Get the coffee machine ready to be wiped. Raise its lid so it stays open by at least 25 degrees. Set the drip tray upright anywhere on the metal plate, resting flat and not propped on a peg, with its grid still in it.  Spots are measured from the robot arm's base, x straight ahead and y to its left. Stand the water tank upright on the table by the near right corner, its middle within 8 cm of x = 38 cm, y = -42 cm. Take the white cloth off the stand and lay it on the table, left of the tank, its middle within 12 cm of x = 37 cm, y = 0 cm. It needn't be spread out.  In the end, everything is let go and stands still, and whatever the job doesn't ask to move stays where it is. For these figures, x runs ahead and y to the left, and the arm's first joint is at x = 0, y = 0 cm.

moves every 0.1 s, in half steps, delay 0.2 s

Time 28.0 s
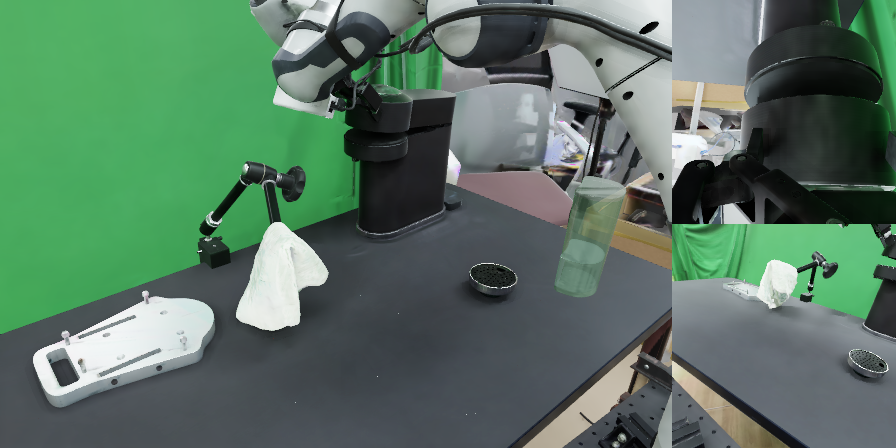C527 R515578522547571552427499568083e547510387

R495536466510476492500
R521546474514468491500
R536552475514464491500
R540548469513462494500
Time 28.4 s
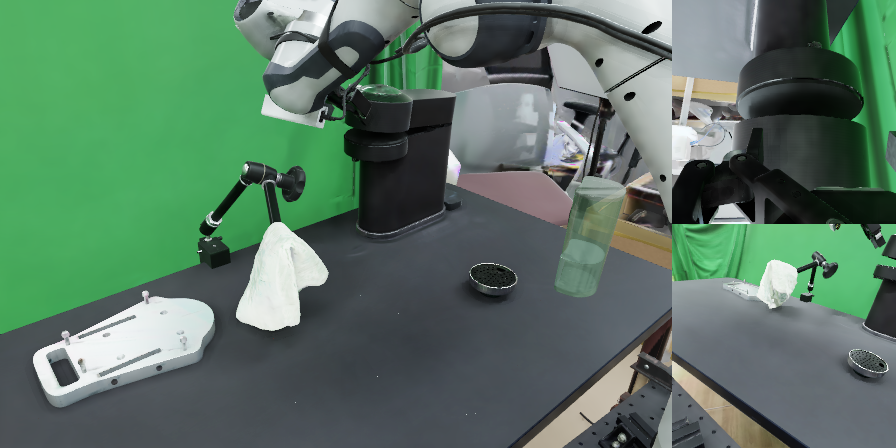C527 R510582520546566559421500562083e546509385

R533542461509466495500
R526534457506470498500
R520522459502478499500
R515518463500480500500
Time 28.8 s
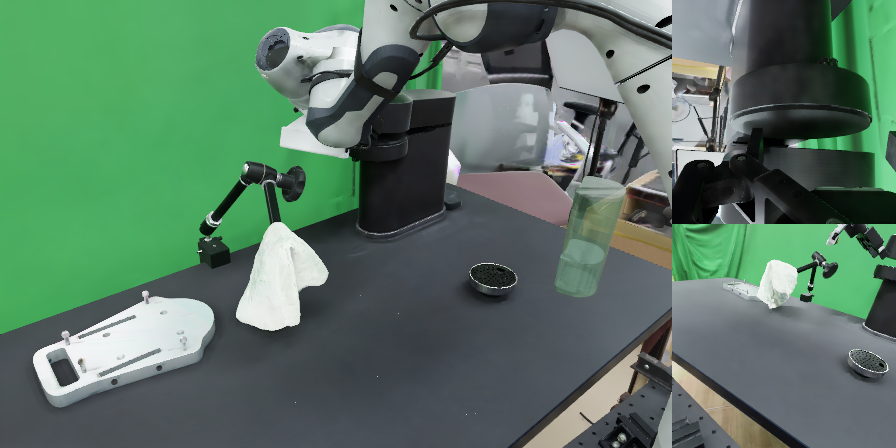C527 R514589520540558571413500549083e547505382

R512516466501482502500
R510516467501482502500
R510518469501482502500
R510520469500482500500
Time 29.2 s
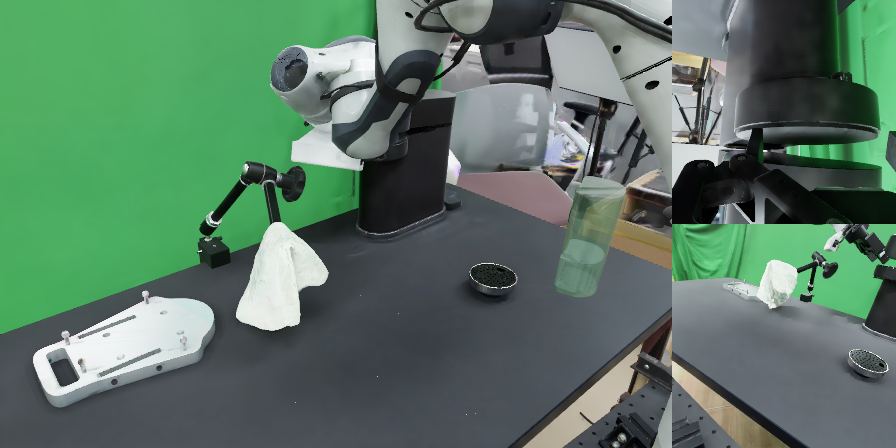C527 R516591519536555575410500543083e548503380

R510518467500484500500
R506514468499486503500
R504508469497490503500
R502504470495492504500
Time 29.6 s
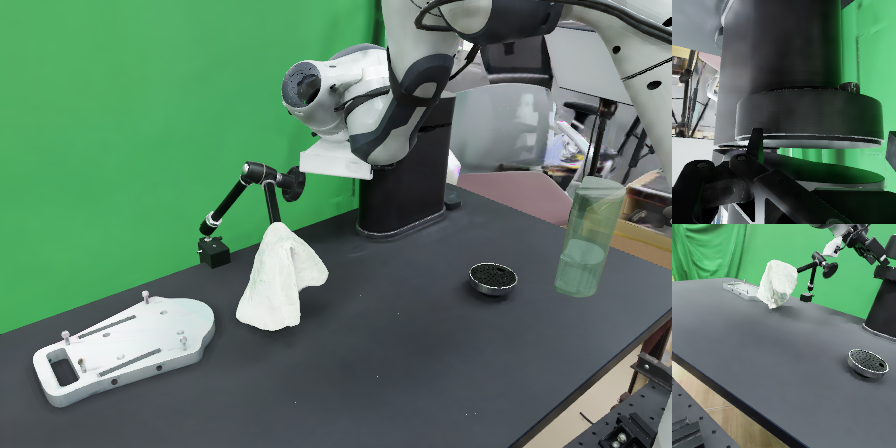C527 R517593519532552579407501537083e548503380

R503502472495494504500
R501502472495494504500
R503504472495494504500
R505504473495494504500
